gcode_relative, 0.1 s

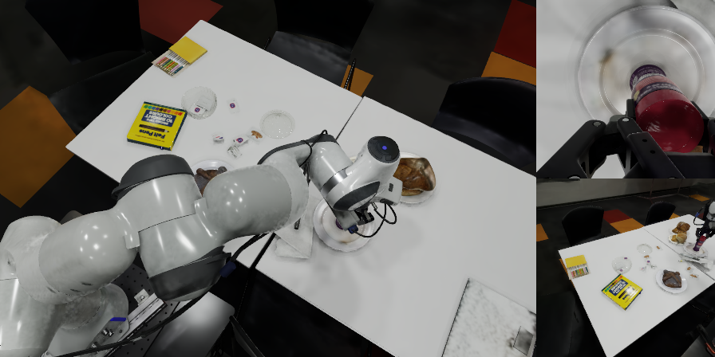R 562 -443 94, 0 0 -100, 58 82 0, 49. Camera 101 -429 1072, 40 22 -89, 50 -87 1

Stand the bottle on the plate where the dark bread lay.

G91 G1 X0.2 Y0.2 Z0.4 A0.0 B0.0 C0.0 S29.7
